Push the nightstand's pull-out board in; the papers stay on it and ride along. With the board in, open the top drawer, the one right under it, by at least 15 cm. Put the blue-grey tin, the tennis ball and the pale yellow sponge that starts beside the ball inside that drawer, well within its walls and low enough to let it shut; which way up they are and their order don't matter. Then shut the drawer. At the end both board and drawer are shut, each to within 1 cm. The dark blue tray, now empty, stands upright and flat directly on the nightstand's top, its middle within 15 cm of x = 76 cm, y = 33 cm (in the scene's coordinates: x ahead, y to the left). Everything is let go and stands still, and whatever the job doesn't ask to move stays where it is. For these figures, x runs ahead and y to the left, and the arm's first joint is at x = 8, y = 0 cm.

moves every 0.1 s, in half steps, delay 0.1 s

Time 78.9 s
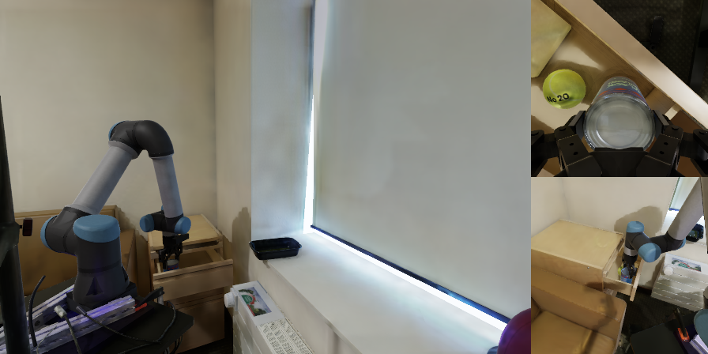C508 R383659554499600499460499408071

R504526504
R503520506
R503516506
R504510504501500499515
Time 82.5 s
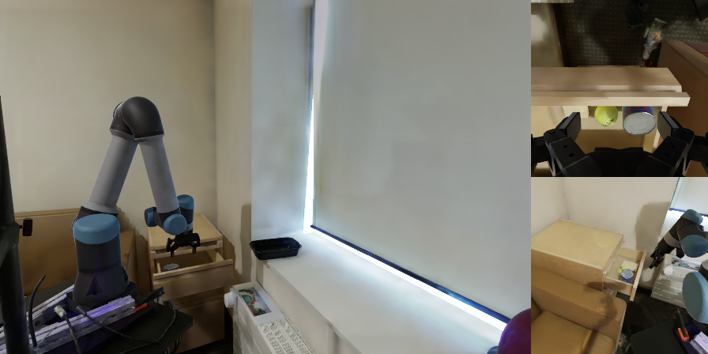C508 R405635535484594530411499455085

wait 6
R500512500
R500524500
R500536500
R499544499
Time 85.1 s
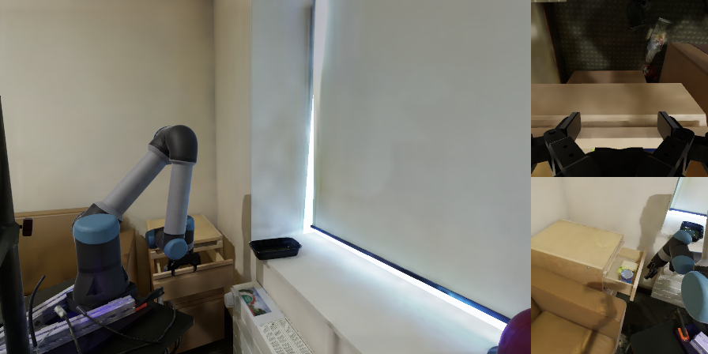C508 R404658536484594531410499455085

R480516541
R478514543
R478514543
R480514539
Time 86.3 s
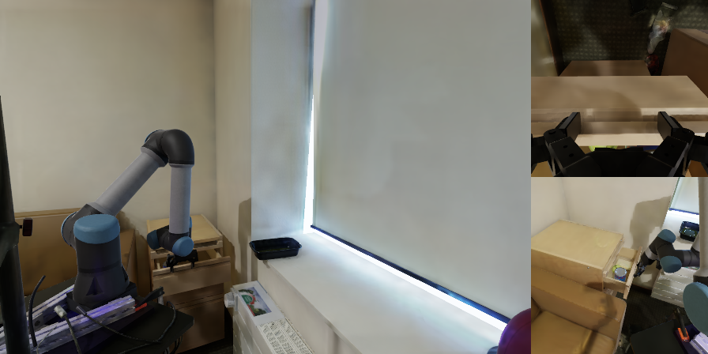C508 R397660551484594531410500455085

R475504546
R477504544
R477504544
R477504544
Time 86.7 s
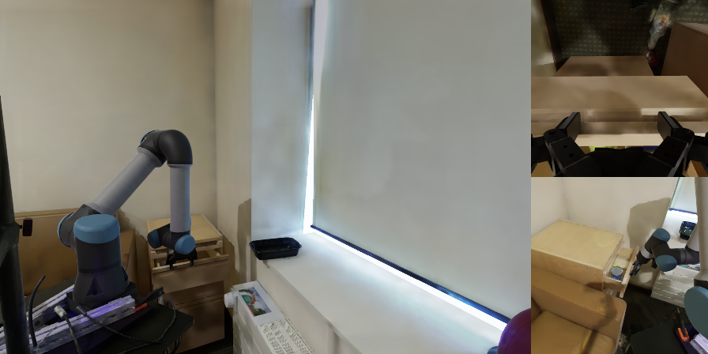C508 R394660556484594531410500455085

R475504546
R475504546
R475504546
R475504546
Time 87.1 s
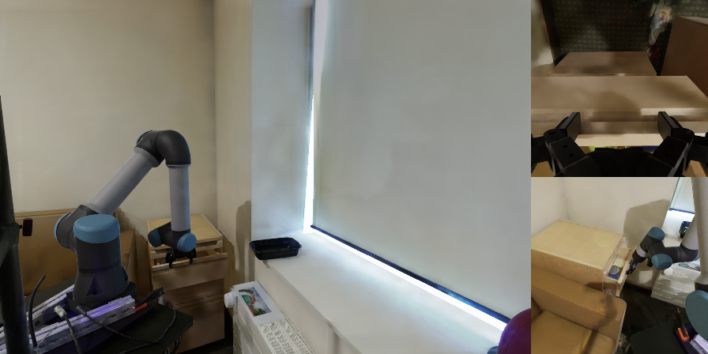C508 R391660562484594531410499455085

R475504546
R475504546
R475504546
R475504546
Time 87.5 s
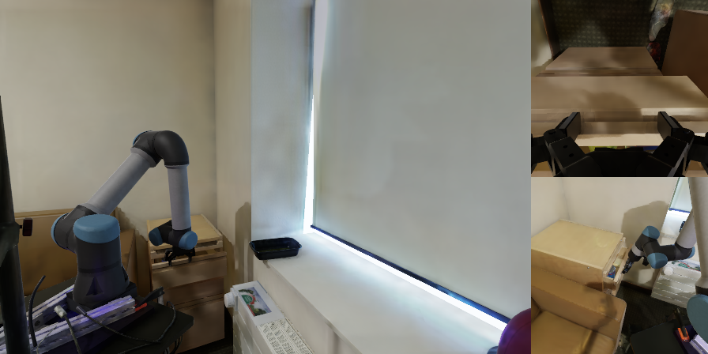C508 R389660567484594531410499455085

R475506546
R475506546
R475506546
R475506546
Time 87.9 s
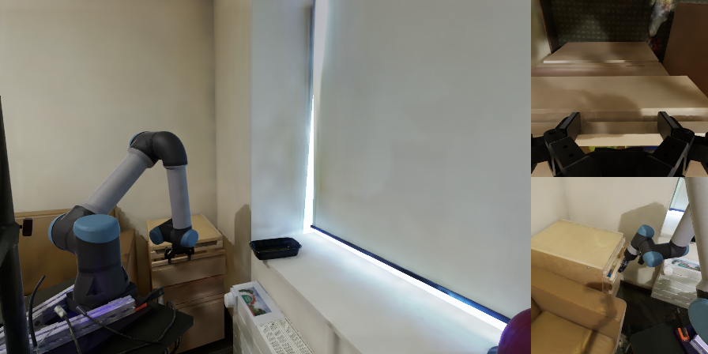C508 R386660572484594531410499455085

R478504540
R481504537
R484504529
R486506526
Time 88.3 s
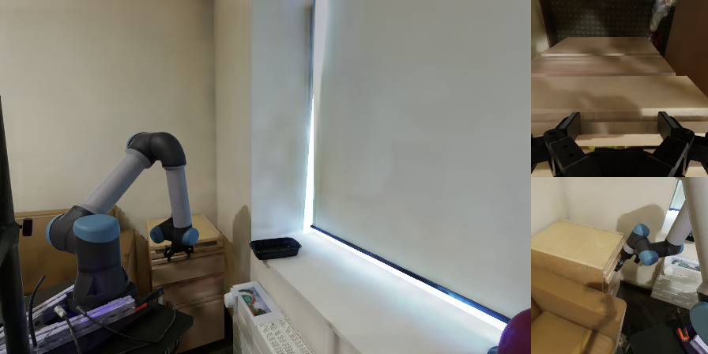C508 R384660577484594531410499455085

R489506520
R492506514
R493506510
R496504507
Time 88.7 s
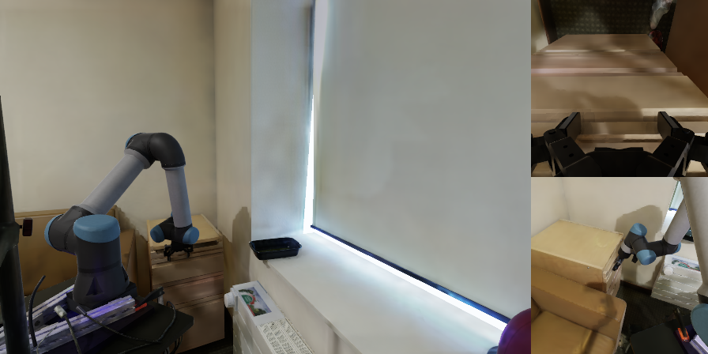C508 R383660579484594531411499455085

R496504504
R497506503
R512486479
R527468457
R561442434499502496491
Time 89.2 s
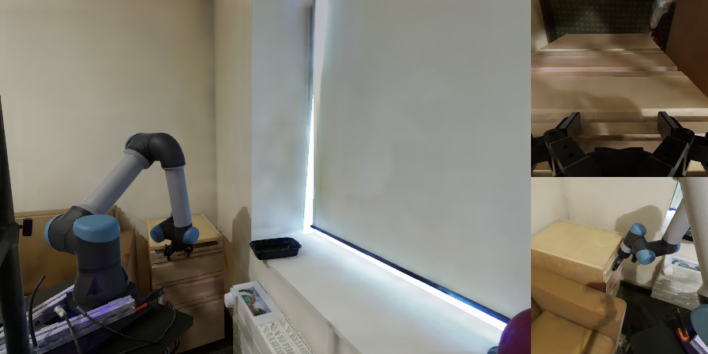C508 R383660579484594530411499455085

R589422419496504493491
R613408414494506489481
R628400413494506486481
R603422433494506489476
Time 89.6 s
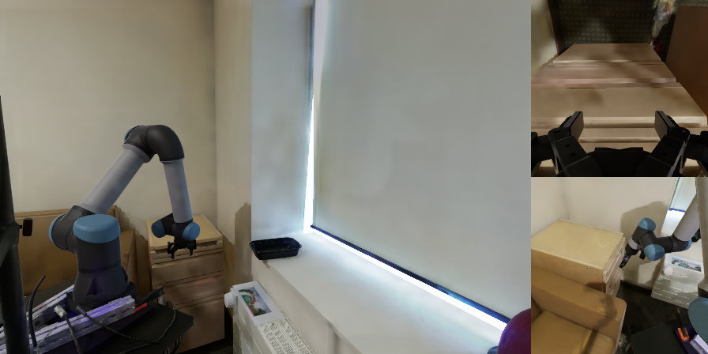C508 R394651569488595529410501457076

R606420433493506487480
R612418433493506487486
R623410427493508485480
R636404422493508485487
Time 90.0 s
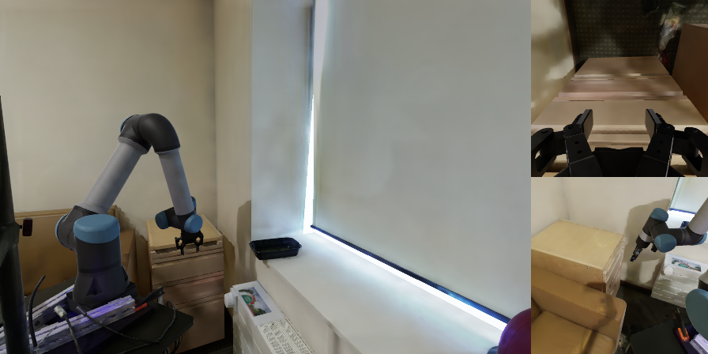C508 R407641562493596526409505459055

R606424439493506487484
R599430440494506489483
R592434445494504489490
R581442450496504490490
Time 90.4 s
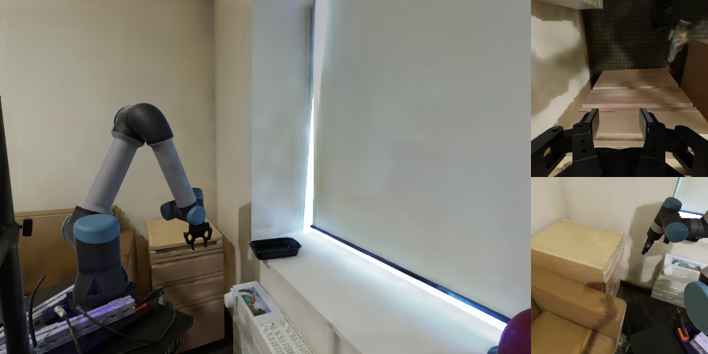C508 R420632554499597524408509462042

R573448456496504490494
R552462466497502494500
R534474477
R520484485
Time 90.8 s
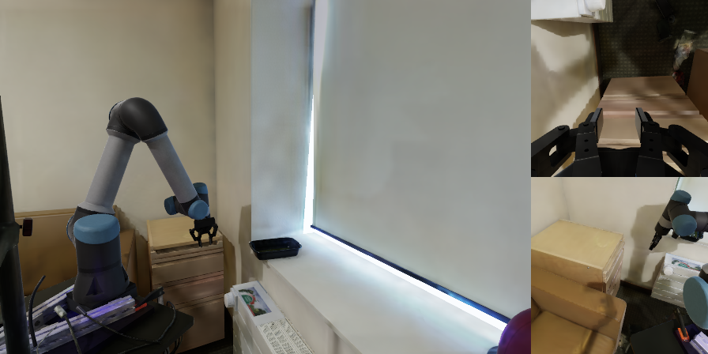C508 R428626550502597522408511463036

R510490493
R507494496
R504496499
R504496499
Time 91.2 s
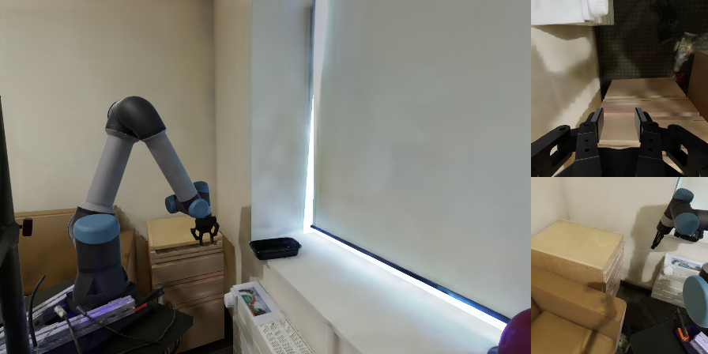C508 R429625549502598522408511463036

hold
hold
hold
hold
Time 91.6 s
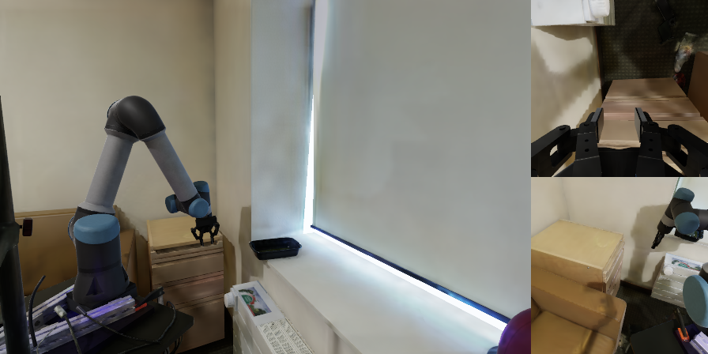C508 R430625549503597522408511463036

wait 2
R534494491499502496500
R619470460494508486500
R726438409490514473500
R711440414490512476500
R768416363485516469500
R702434389487512476500
